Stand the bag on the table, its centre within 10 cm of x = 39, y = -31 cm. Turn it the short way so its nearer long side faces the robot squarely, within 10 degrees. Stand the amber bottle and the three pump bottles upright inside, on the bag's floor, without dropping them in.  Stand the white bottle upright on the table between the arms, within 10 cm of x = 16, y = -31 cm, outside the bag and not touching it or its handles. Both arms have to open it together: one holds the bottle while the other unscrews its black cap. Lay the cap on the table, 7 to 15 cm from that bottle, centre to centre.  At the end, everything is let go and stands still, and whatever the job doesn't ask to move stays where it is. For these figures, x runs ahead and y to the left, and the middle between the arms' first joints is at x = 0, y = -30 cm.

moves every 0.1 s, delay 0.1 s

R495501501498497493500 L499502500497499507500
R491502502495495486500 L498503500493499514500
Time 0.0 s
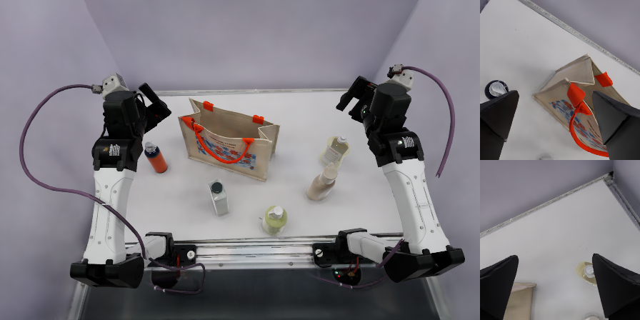C560 R591646382520531593592527472086 L438649377484539591584458533086

R486503503493492479500 L496504500490497521500
R483503504493491475500 L495502500489497525500
R477501505495487479500 L491500498489496527500
R471499505497483484500 L488500496489495528500
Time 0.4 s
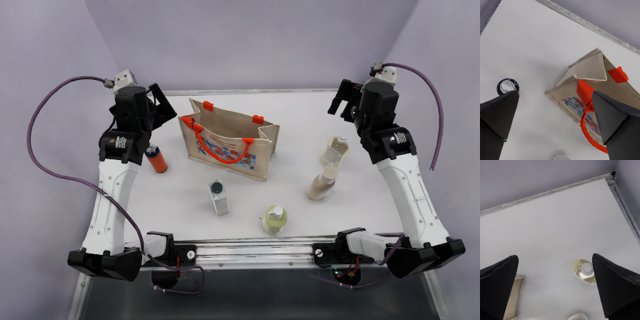C560 R585649384515535593597511480086 L439652378478545587590474536086

R463499507498480490500 L484507496488490522500
R456500509498476494500 L481515496486486515500
R464498507499481496500 L482513496490486509500
R462498507500479498500 L481517496490484504500
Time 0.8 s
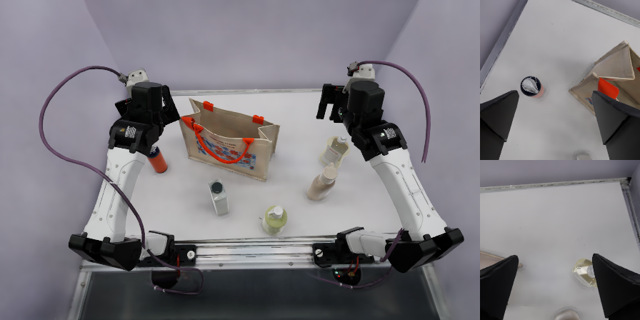C560 R575652386502539592600500497086 L437657378465551579590495543086

R458497507500477499500 L482520495491481499500
R464494506501481500500 L485513495494483498500
R458494508501479500500 L484518497493481496486
R455495508501477500500 L482521496493479495486
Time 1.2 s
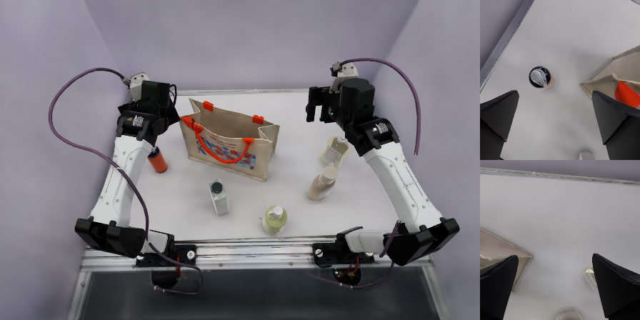C560 R566655387487543589599500515086 L434664378456559568585501553084

R463492507503481500500 L484514496495482496489
R459493507502478500489 L483518496494481495492
R456494507502477500490 L484521495493480494493
R461490507503480500492 L485514496496482495495
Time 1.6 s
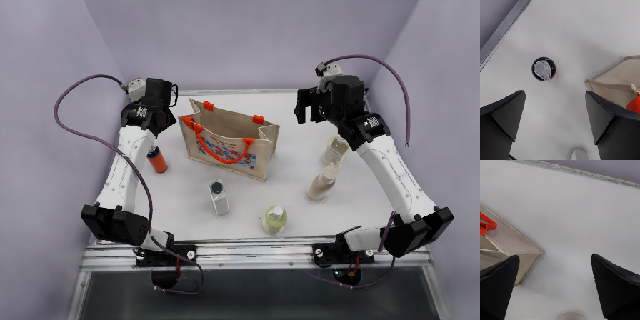C560 R557658389472546584595500532080 L431671378451567556575501566068

R457494507503478500500 L485519496494481494500
R455495506502476499500 L487522496494480493500
R462491505503480500500 L489515496496484494500
R457493506503478500500 L489520497495482492500
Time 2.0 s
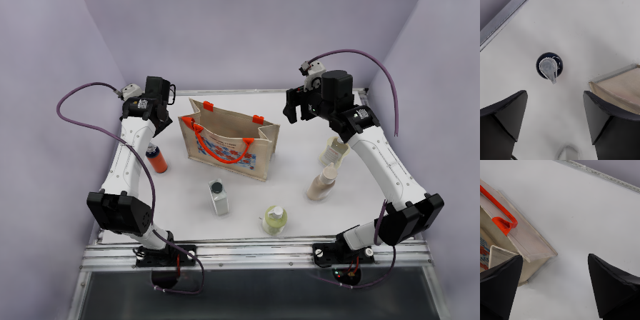C560 R546660392457548576587501549076 L427678378446573542563501578066

R456497504502476499500 L491523496494482490500
R463495503502480499500 L493518497496485492500
R459498503501478499500 L492523498495483491500
R457501500500476498500 L494525497495482490500
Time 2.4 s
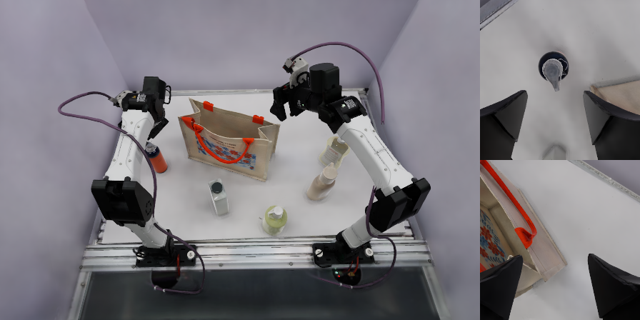C560 R535661395444549567577501563076 L424685378446579530550501587066

R463498499501479499500 L495519497496485491500
R459501500501477499500 L497512497497489494500
R458505498500476498500 L500502497498494497500
R464500498501480499500 L501496496500497499500
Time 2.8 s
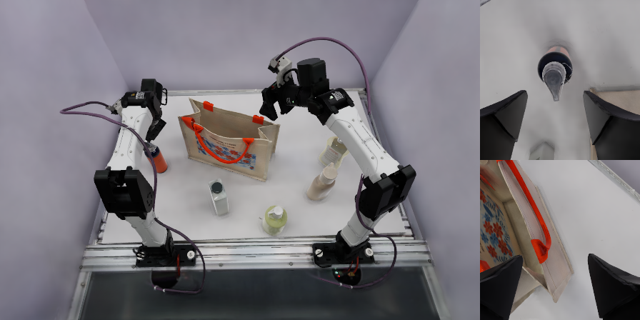C560 R525663397434551555565501576076 L422692378449584520539501592066

R462502498501478498500 L500496497
R465505495500479498500 L500498496
R464502497500479498500 L500497497
R467506495500480498500 L499498498
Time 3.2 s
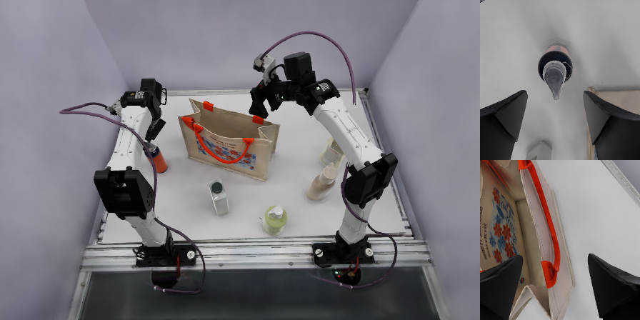C560 R515664399426552543551500586076 L422692378450584520537500593066

R473508492499483498500 L499498499
R479507490499485498500
R482504491500487499500
R484501492500489500500
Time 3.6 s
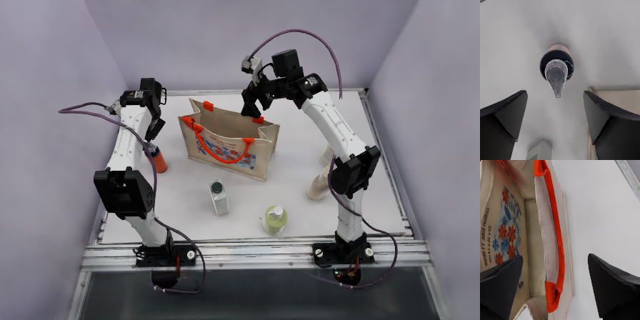C560 R508667400423554533540501592076 L422691377450584519536501593066

R484501491500490500500
R485502492500490500500
R484502492500490500500
R486502492500491500500
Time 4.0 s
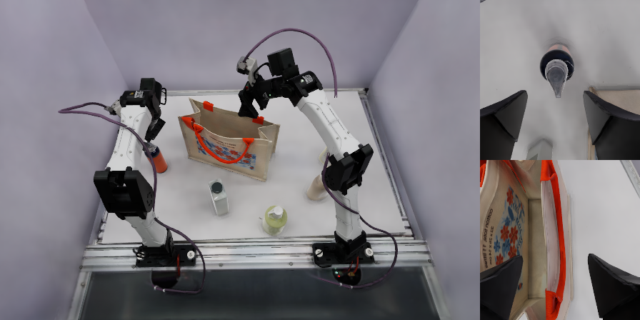C560 R505668400421555529534500594076 L422691377450584519536501593066

R489501492500493500500
R492500491499494500500
R493497492500495501500
R493496493500495501500
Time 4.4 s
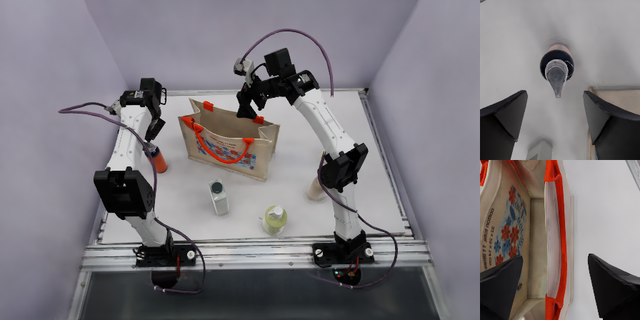C560 R504670400421556526531500595076 L422691377450584519536501593066

R493498492500495501500
R493498493500496501500
R495500495
R498500497
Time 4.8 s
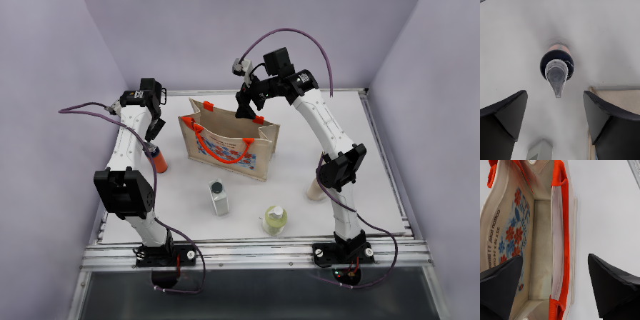C560 R502669399420555523528500596076 L422691377450584519536501593066

hold
hold
R501501501
R501501501
R501501501
R501501501
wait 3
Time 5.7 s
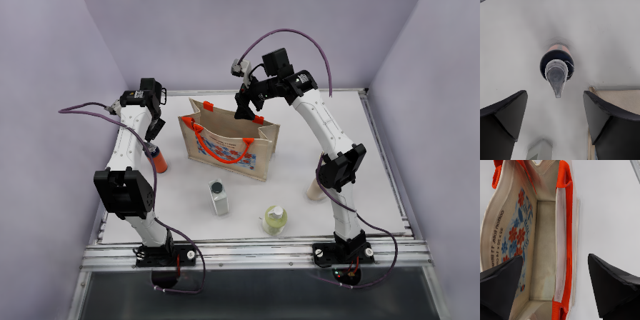C560 R502669398419555522527501596076 L422691377450584519536501593066

hold
R501499501
R501498501
R496509503 L496510501
R491519506 L492521502
R490526506 L491528503
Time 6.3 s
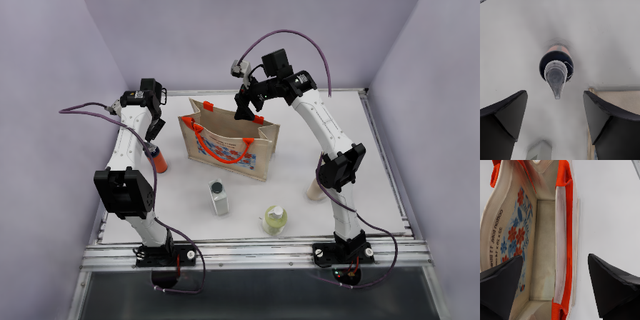C560 R501672398420556521527502596076 L422693377449584519536501593066

R491518504504500502500 L492526504
R492506503507500504500 L495520507
R494496502509501505500 L499516507504501500500
R495483502510501506460 L500507506504501500500
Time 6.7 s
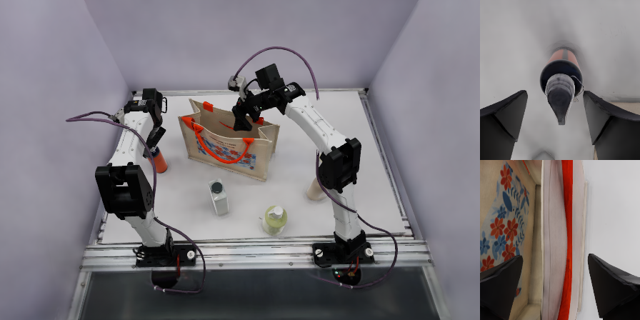C560 R500687399422560518527506596076 L420703377449585515535504593066

R496483502507501504460 L500500505504501500500
R497484502505501503460 L500495504503501500500
R498484501504501502460 L500495502
R498485501504501502461 L500495500
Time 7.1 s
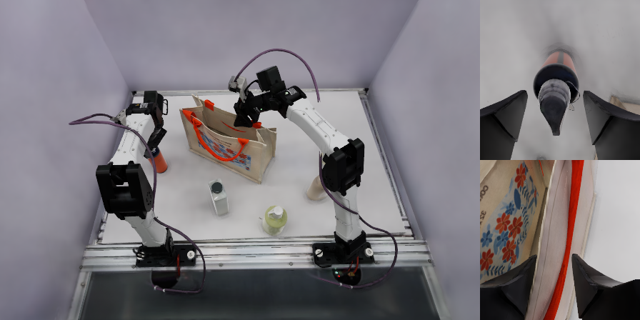C560 R500687399420556520526503597040 L420705378449584517535503593066

R499485501503501502462 L500495500
R499486501503501502462 L500495500
R499486501503501502462 L500495500
R507475496503498502490 L500495500
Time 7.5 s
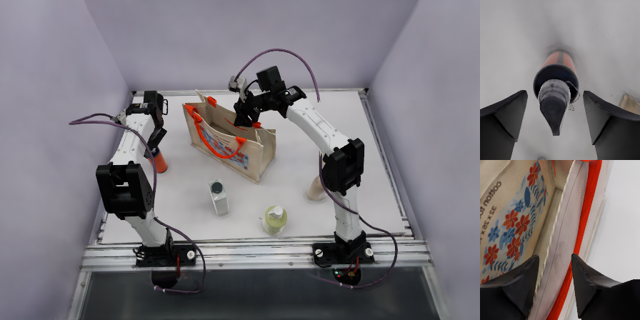C560 R500686399420556520526503596039 L420705378449584517536503593066

R515464491503494502490 L500495500
R529467485503488502490 L500496500
R538475480502483501490 L500496500
R540491480500483500490 L500497500
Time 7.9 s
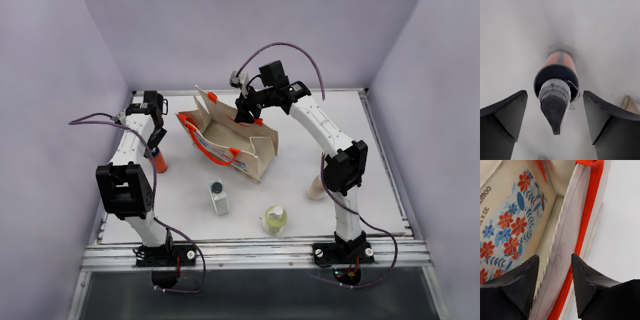C560 R500680398419555520524501597039 L420705378449584517536503593066

R535503489498483499490
R525508494497482500490
R519509498497482500490
R515519501495484500490
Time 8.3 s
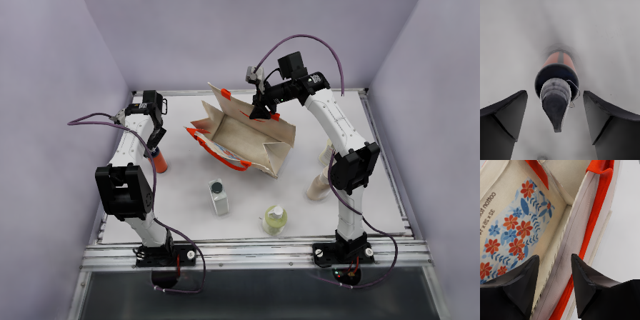C560 R512672397416553513512495599039 L419704378449584518536502593066

R511530497492488498490
R509534495490491498490
R506532493490493498490
R504531495490494499490
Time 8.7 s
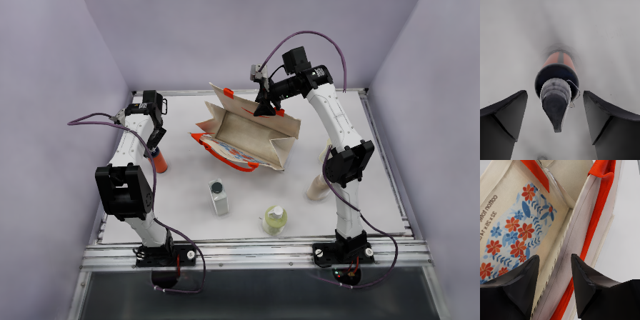C560 R515673399416553507504492600039 L419704378449584518536502593066

R502533497490495499490
R502536498490495499490
R501537499490495500490
R501535499490496500490
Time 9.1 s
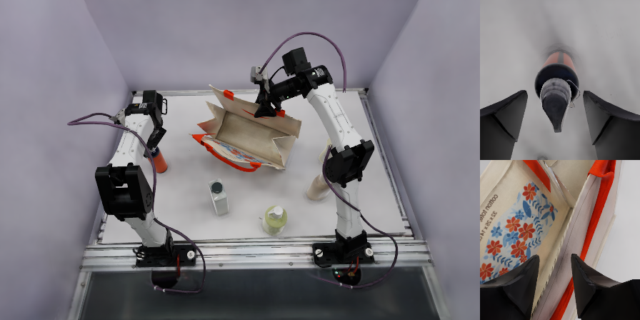C560 R516674399416554505501492600039 L419704378449584518536502593066

R501530499490496500490
R501525498491497500490
R501523498491497500490
R501523498491497500490
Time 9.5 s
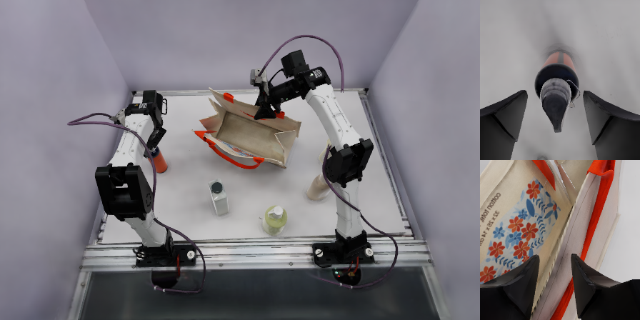C560 R516677399416554504500493600039 L419704378449584518536502593066

R501523498491497500490
R501521498492497500490
R501515496494498500490
R501506495496499500490
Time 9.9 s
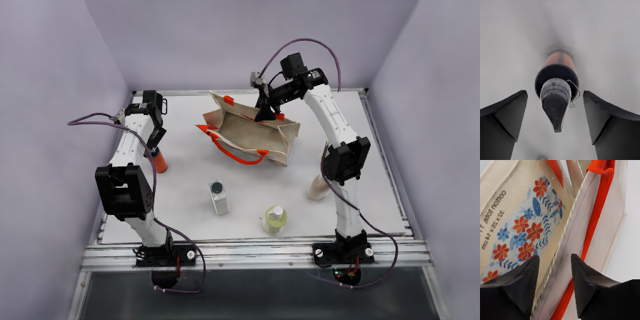C560 R516682400416554500499498600039 L419704378449584518536502593066

R500499494
R500499494
R500499496
R500499497
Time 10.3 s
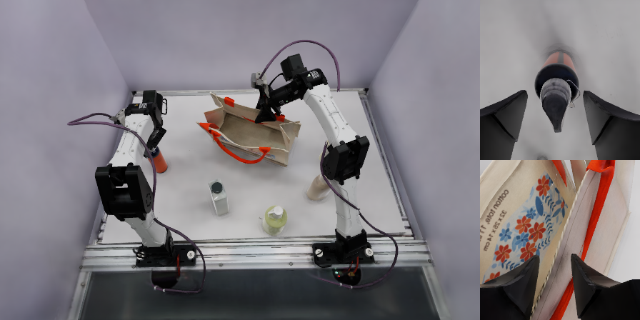C560 R516683399416554498498500600039 L419704378449584518536502593066

R500499497
R500498498
R500498498
R500495499
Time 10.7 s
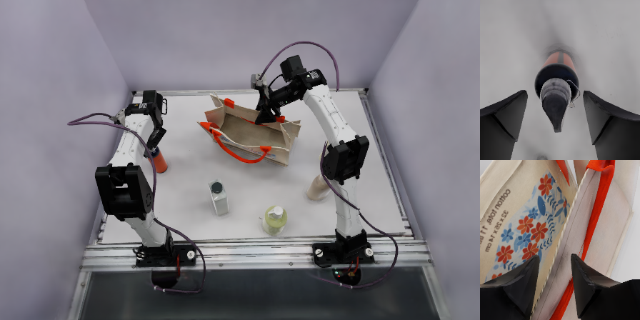C560 R516684399416554497498502600038 L419704378449584518536502593066

R500495499
R500495499
R504496510501505500490
R507498522502509500490
R510500532502513500490
R513502542503516500490
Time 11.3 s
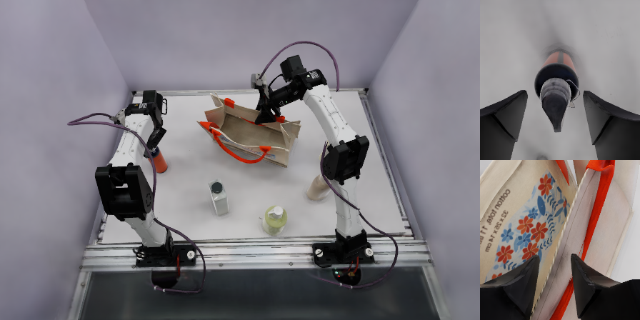C560 R516684399416554497499503600038 L420704378449584518536502593066

R515505548503518500490
R516508552503519500490
R515512555503519499490
R513515555504518499490
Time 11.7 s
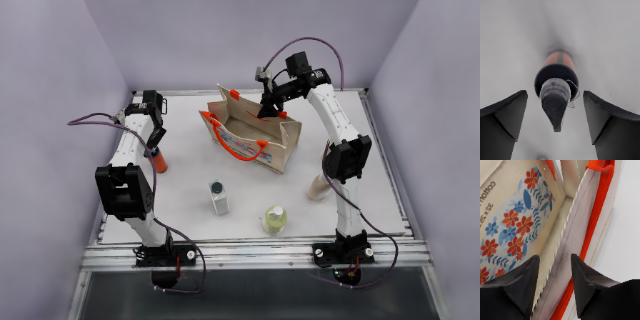C560 R520683406416554509513504599038 L420704378449584518536502593066

R511515549504515499490
R509512539505511499538
R507507531505508499538
R505505527506506500536
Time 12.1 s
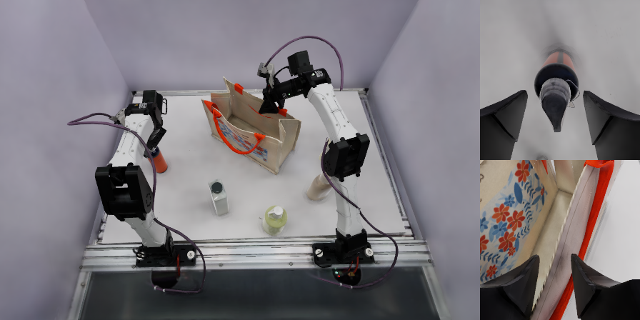C560 R522686413418555516523505597055 L420704378449584518536502593066

R504506524505505500505
R504510522504504499500
R505511521503504499500
R505512518502504499500
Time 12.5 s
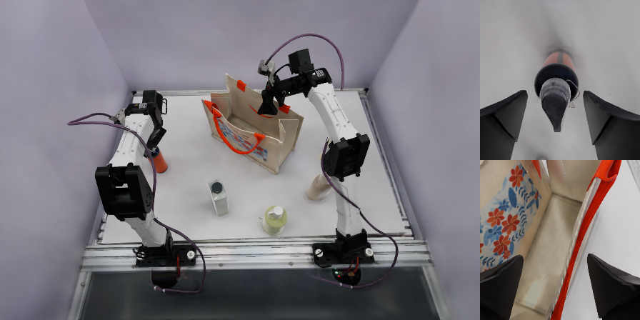C560 R522684416418554519525503597075 L420704378449584518536502593066

R498504517502505501500
R490497514502505503500
R482492512502505504500
R477487510502505506500
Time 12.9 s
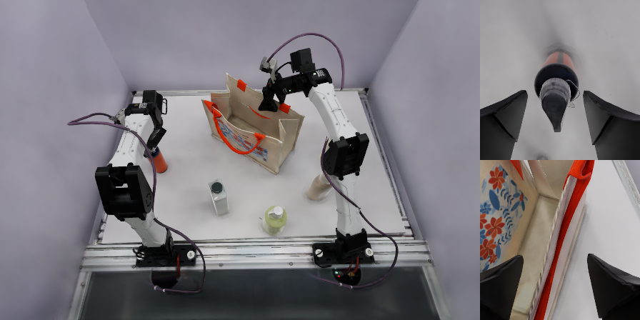C560 R523685421419552526530501595075 L420704378449584518536502593066

R479488506502503505500
R483489501501501504500
R490491499
R493493498
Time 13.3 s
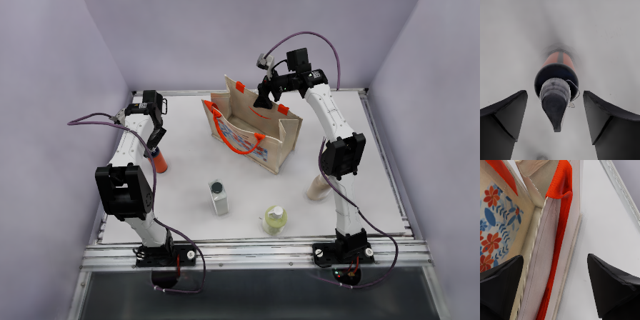C560 R519683424418549529534501594075 L420704378449584518536502593066

R494494497
R494494497
R494495497
R495497497
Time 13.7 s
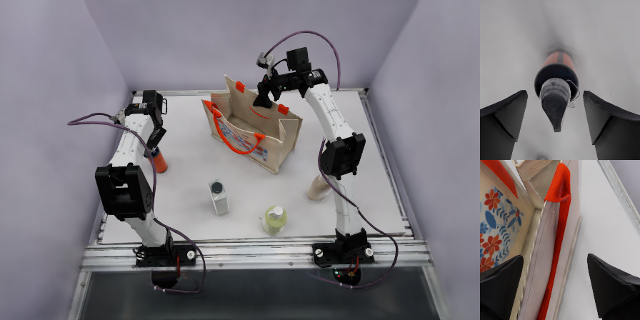C560 R519682424418548530535501594075 L420704378449584518536502593066

R496500497
R499500498
hold
hold
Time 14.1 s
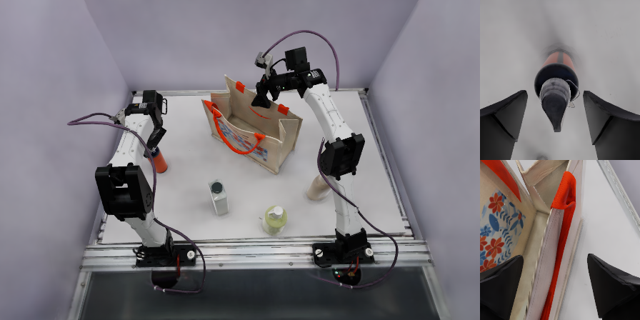C560 R518682423417548529534501594075 L420704378449584518536502593066

hold
R501501497500506499488
R500502495500513499488
R500501494500513499490
R500490494503516499486
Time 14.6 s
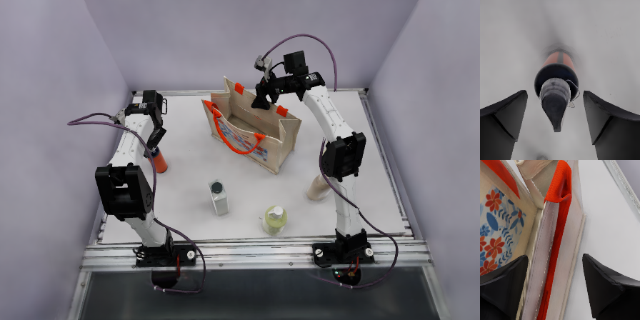C560 R517686422419550531538504592064 L420704378449584518536502593066

R502485500505519500487
R505486501505517500490
R505486503505513500460
R505486506505509500460
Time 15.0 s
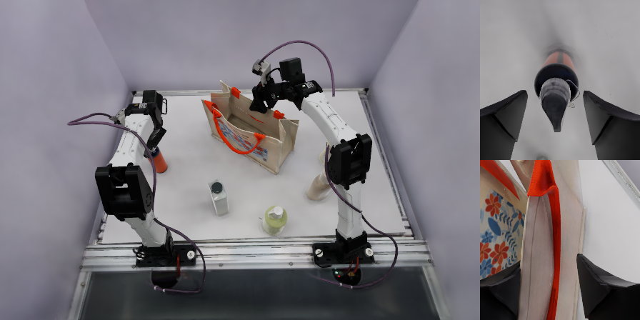C560 R516686419424551540549504587046 L420704378449584518536502593066

R506487505504506500460
R508490504503506499470
R506489500503503500470
R505489500503502501470
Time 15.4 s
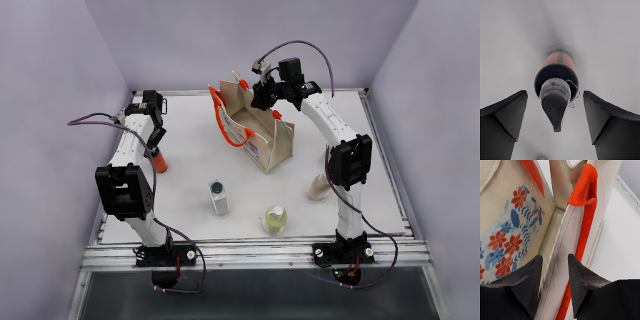C560 R516686420427551545553502585032 L420704378449584518536502593066

R504489499503501501490
R502489500
R502490500
R501492501
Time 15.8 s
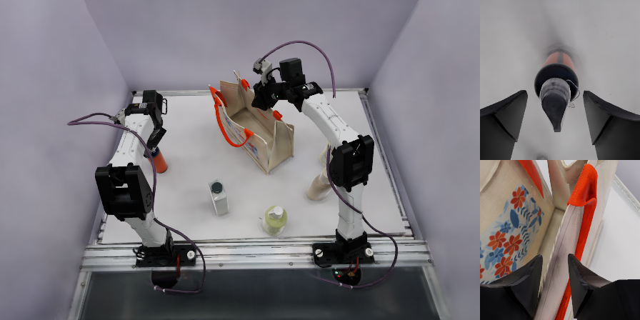C560 R517685420428551546555501584032 L420704378449584518536502593066

R500494500
R499496500
R499498500
hold
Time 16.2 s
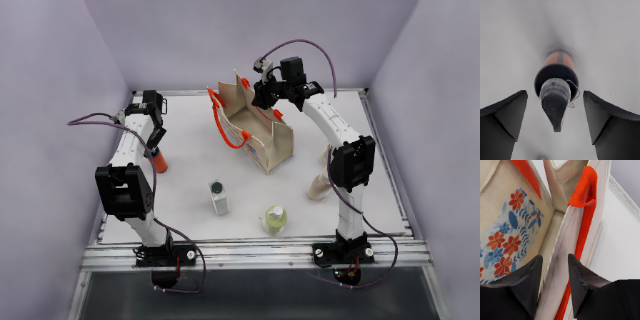C560 R517683420427550547555501584032 L420704378449584518536502593066

hold
R499499500500499500534
R499499500500499500534
R499499500500499500532
hold
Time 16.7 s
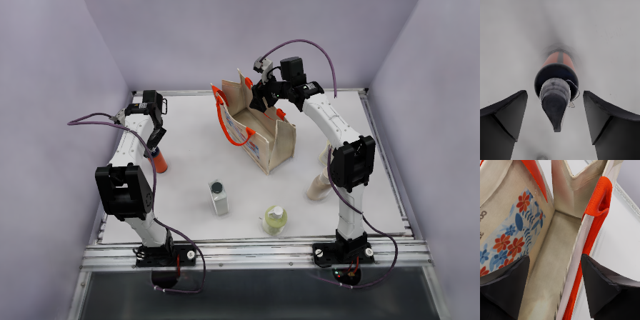C560 R517683420427550547555501584063 L420704378449584518536502593066

hold
hold
R500503500
R505502502499505499500
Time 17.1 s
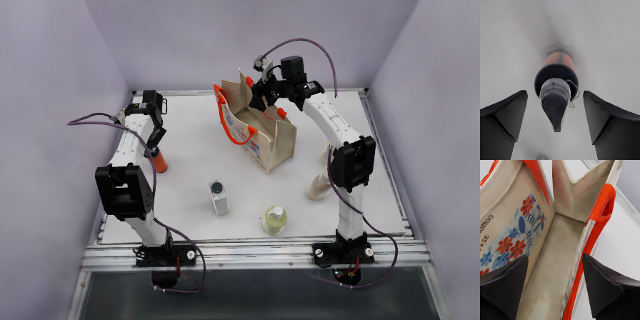C560 R517682420426549547554500584064 L420704378449584518536502593066

R510501505499509499500
R513499506499512499500
R512499506499511500500
R513498506499512500500
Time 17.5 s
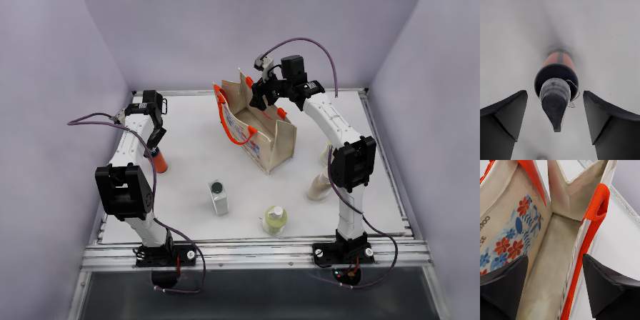C560 R518681421428549550557499582064 L420704378449584518536502593066

R513500506498512500500
R513503506498513500500
R513504506498513500500
R514503506498513500500
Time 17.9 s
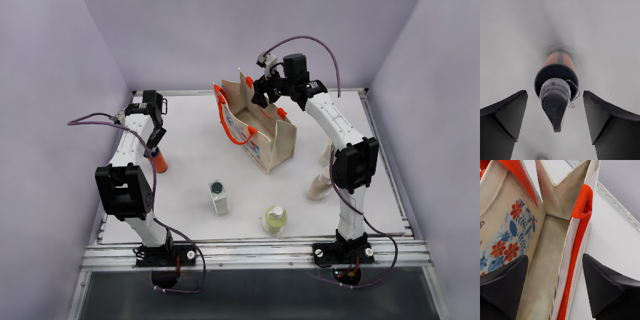C560 R520679422432548555562499578064 L420704378449584518536502593066

R512502506498511500500
R510503505498509500460
R508504504498507500460
R506504503499506500460
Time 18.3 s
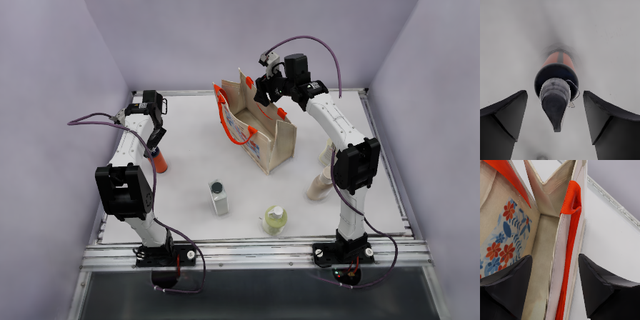C560 R522678423435548559567499574041 L420704378449584518536502593066

R505504502499506500474
R504504501499505500478
R503503500499503500491
R501504500
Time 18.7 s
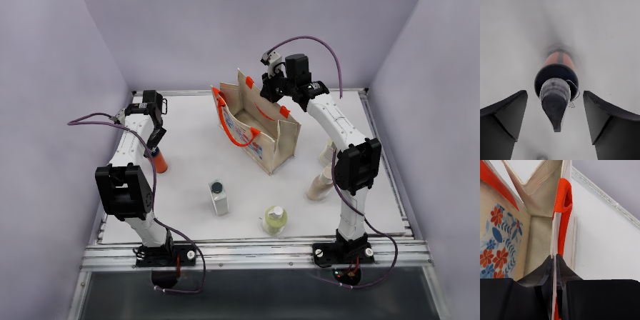C560 R524678424438548562571499571005 L420704378449584518536502593066

R500504500
R499504499
R499503499
R500503499
R500503499
R500503499
R500503499
R500503500
R500503500
R500503500
R500503500
R500503500
R500503500
R500503500
R501503500
R497493494499495500497
R493483489499489500497
R488483482500482500497
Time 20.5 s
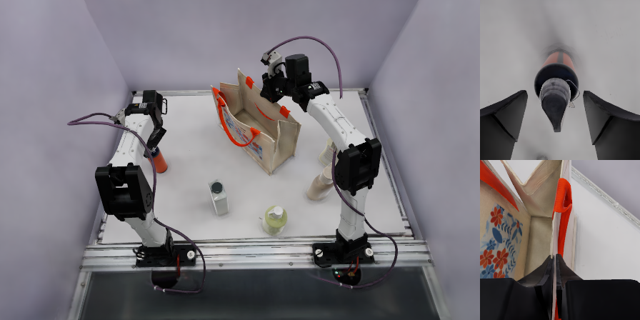C560 R524678423438549562571500571005 L420704378449584518536502593066

R483484477501476501497
R481495475501472501497
R480499474501470501497
R479497473501469501497
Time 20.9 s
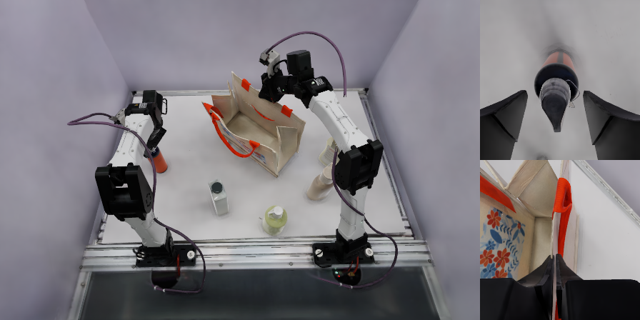C560 R521674418429550550558501581005 L420704378449584518536502593066

R478498472501468502497
R478499470501468502497
R479500468501467503497
R481502468501469503497
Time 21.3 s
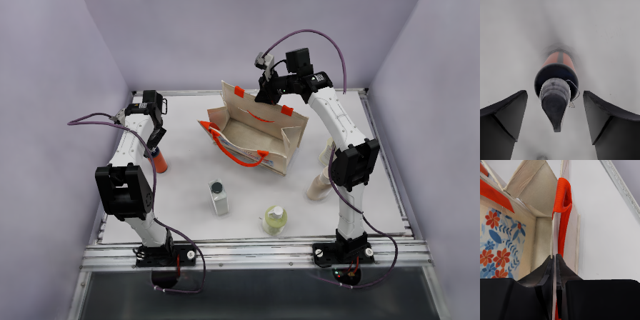C560 R517674412419550532537500593005 L420704378449584518536502593066

R483504470500472503497
R484505472500475503497
R486503478500480503497
R487504480499483504497
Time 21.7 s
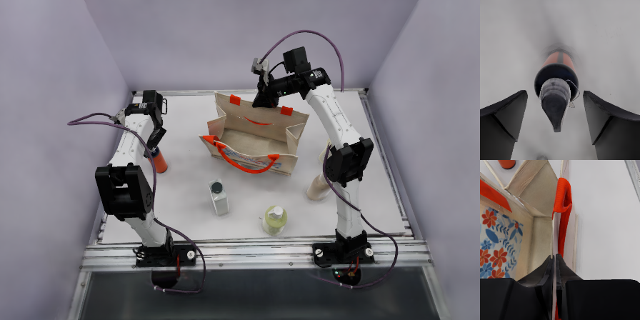C560 R514675407414550515517500599005 L420704378449584518536502593066

R487505481499485504497
R487505481499486504497
R486506482499486504497
R485507483499486504497
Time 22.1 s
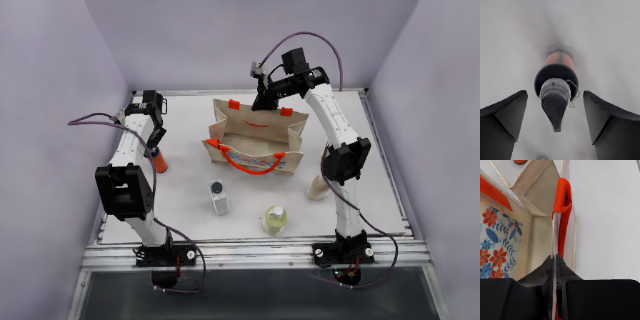C560 R514676404414550508509499600005 L420704378449584518536502593066

R486507485498487504497
R488504487498490504497
R489500488498491504497
R489498489498493504497
